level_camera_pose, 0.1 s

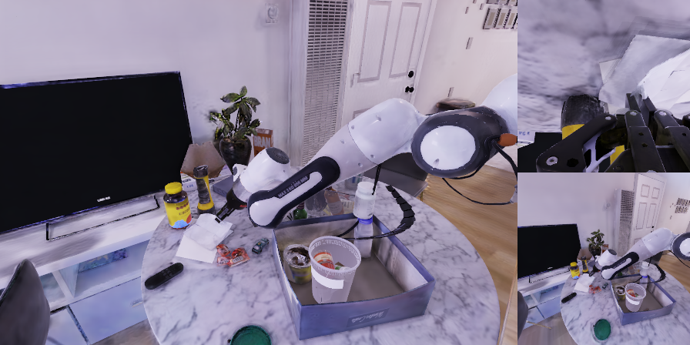R -152 536 732, -56 78 27, -44 -1 -90, 8. Camera 591, -2 45 89, 100 3 0
R462634433444578527456499410008

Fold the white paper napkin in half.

R461634434443577528456500410000
